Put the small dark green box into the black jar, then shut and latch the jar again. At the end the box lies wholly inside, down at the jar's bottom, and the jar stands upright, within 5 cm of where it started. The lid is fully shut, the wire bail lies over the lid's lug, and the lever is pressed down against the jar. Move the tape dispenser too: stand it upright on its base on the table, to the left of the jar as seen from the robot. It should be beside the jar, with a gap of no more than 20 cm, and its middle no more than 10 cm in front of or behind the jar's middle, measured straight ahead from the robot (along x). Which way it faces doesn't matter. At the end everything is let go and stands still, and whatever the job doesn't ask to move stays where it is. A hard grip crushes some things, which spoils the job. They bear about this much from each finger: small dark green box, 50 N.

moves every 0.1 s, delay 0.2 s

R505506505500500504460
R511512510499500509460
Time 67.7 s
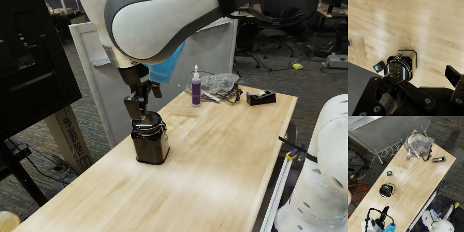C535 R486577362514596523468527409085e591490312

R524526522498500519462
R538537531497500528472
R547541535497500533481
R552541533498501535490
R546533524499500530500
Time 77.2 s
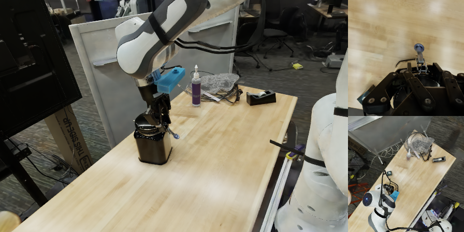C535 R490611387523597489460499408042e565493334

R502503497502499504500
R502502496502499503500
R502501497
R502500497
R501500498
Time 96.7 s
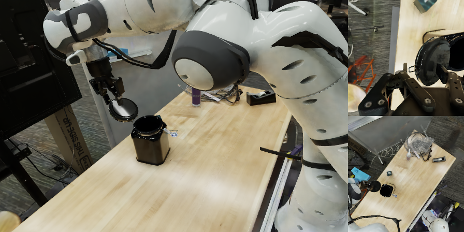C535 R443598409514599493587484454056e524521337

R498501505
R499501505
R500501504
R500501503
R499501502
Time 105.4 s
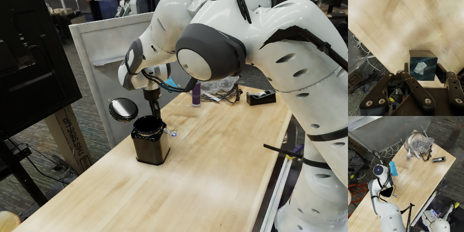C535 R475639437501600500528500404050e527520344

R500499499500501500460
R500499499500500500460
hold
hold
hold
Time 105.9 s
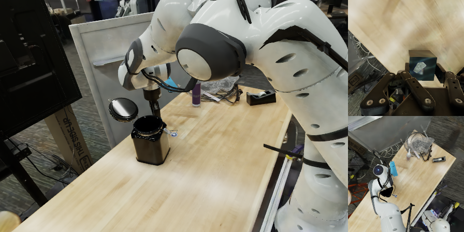C535 R475639437501600500528500404050e527520343

hold
R500489499
R500478500
R500455497
R501436494
R501418488
R502408482
R502403478e551456485
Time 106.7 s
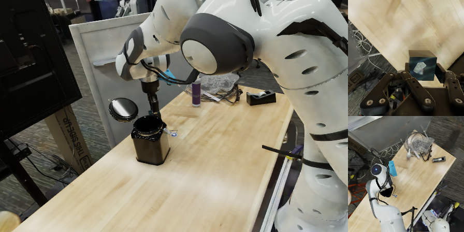C535 R474624436500600499528500404050e532514341

R503403476e553459488
R503406475
R502409474
R501424465
R499438457
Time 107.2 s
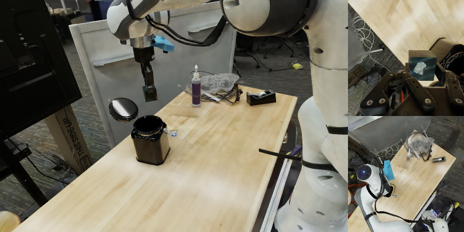C535 R474588427499600498528498404050e548501336

R498461441
R497479430
R498504429
R499522432
R500541450
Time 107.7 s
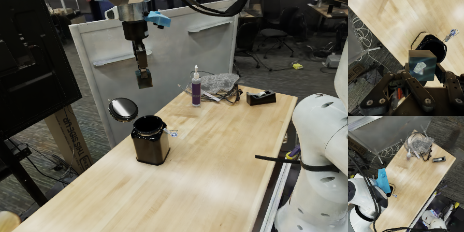C535 R473571407502600499527498404050e564494333

R499553467502499503490
R499554484503499503490
R499550494504499503490
R497538499504499502490
R495528502504499502490
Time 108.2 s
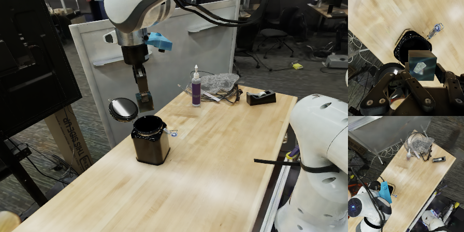C535 R475587393502600496527496404050e572492334

R493517504504499502490
R492510505504499502490
R492506505504499502490
R492504505503499502490
R492504505503499502490
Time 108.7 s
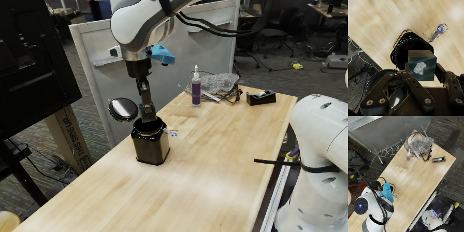C535 R476593392502600497527497404050e571492333

R492504505503499502490
R493504504503499502490
R496504503
R498503501
hold
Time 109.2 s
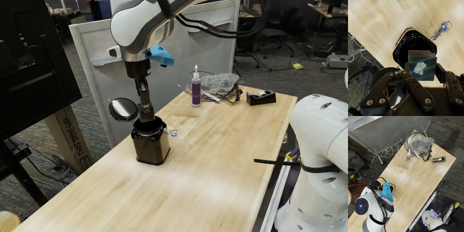C535 R474594394500600499527499404050e571492333

hold
hold
R501498501
R501498501
R501499501
R501498501
R501499501
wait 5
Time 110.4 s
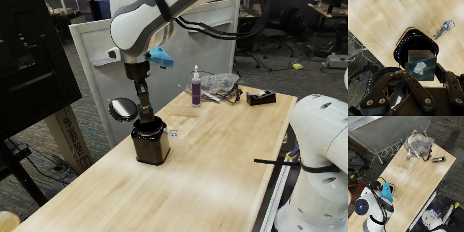C535 R473595394500600500528500404050e570492333

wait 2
R501507501
R501516501
R501528501
R501538500
R500545500
R498548500
R497545501
R497541501
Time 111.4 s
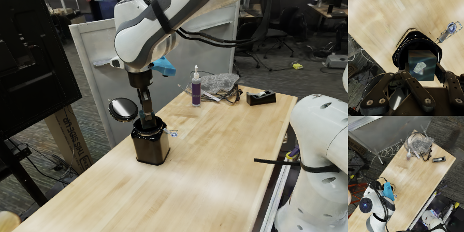C535 R474605394500600501529501404050e567492332

R497535502
R497531501
R497527501
R498524501
R498517501
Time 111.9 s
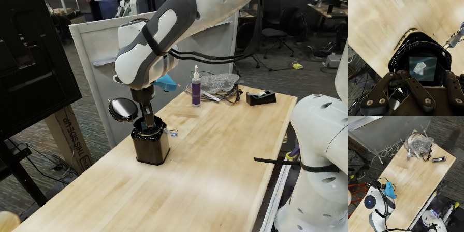C535 R474616394501600501529501404050e559494330

R498512501
R497508501
R497506501
R497505501
R498505501
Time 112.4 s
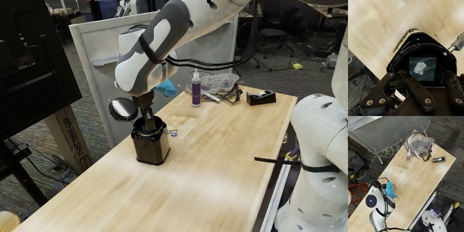C535 R474619394501600501529500404050e556495330

R499504501
R499502501
hold
hold
hold
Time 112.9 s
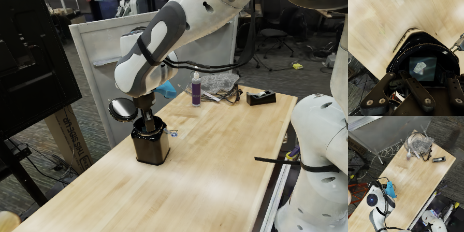C535 R474621394500600500528500404050e555496329

R499498500
R499498500
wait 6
R501500499500500499514
R501499499500500499507
R501499499500500499507
hold
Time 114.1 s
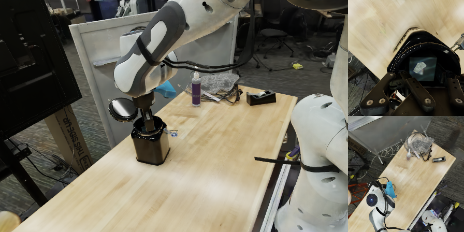C535 R473620394500600500528500404056e555496329

R501489500
R502479499
R502461499
R502445499
R497436502499495500500
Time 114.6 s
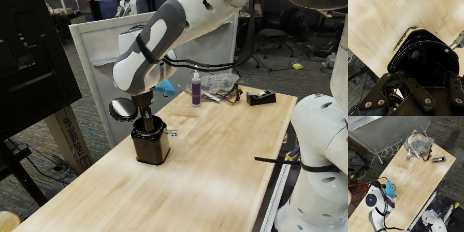C535 R473617394501600500529500404057e557495330

R493434505499490500500
R483441512498478497500
R473449518498466495500
R461465525497461494500
R452480530497461493500
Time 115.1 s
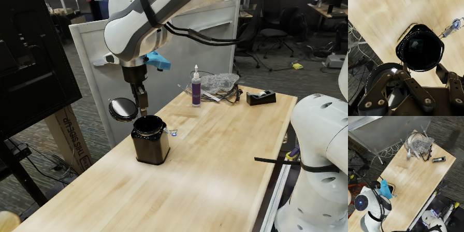C535 R469594396500600498546498411057e560495332

R445500535497464492500
R440513538497466491500
R444520535497472491500
R450520532498476492500e433564536
R462516525498482494500e452554533
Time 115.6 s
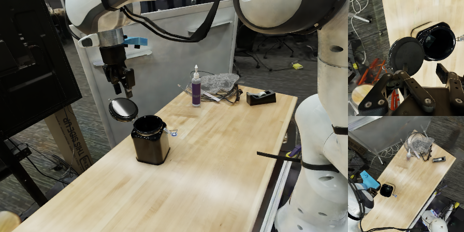C535 R451587405506600494579491440057e542504333

R470509519498487496500
R481503512499492498500
R487500507499496499500
R492499503
R494500500
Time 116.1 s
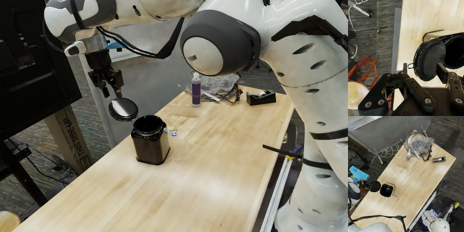C535 R442591411512599494588487454057e528518340

R496501500
R496503500
R497503500
R498503501
R499502501
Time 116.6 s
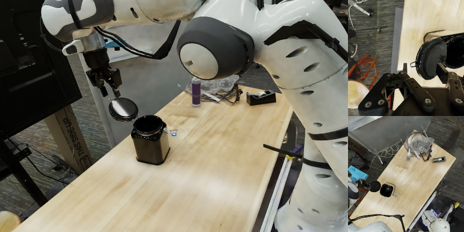C535 R441591411512599493588486454057e526519341

hold
hold
R500498499
R500498499
hold
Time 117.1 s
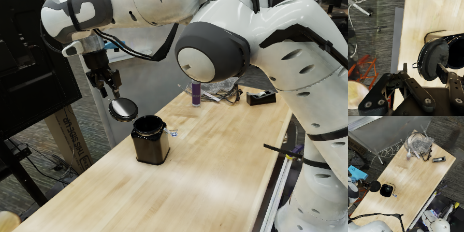C535 R440592411513599493588486454057e526521342

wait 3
R503508498
R504516497
R505521497
R505524497
R502519498
R501513498
